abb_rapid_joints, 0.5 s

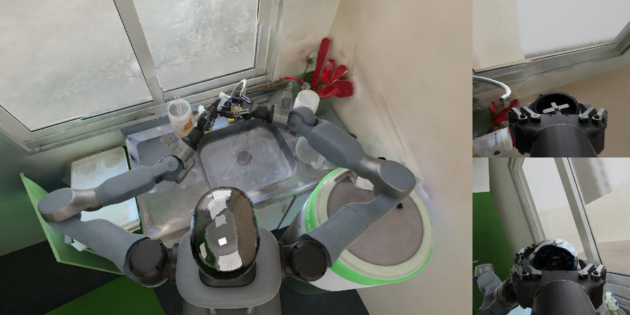R joints -142 -36 110 96 111 -4 -38, 529 26 340, 19 98 5, 93 -17 -32, 90. L joints 162 28 -119 -123 -156 -26 23, 535 25 343, 70 -62 35, -43 3 90, 90. Camera -103 -16 1119, 47 -1 -88, -2 -100 1
T_ROB_R: MoveAbsJ [-141.5,-35.6,109.8,96.1,110.7,-3.8,-37.9], vmax, fine, tool0;
T_ROB_R: g_MoveTo 89.5;
T_ROB_L: MoveAbsJ [162.3,27.6,-119.1,-123.1,-156.3,-26.3,22.8], vmax, fine, tool0;
T_ROB_L: g_MoveTo 89.6;

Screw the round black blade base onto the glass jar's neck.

T_ROB_R: g_MoveTo 59.7;
T_ROB_L: g_MoveTo 103.2;
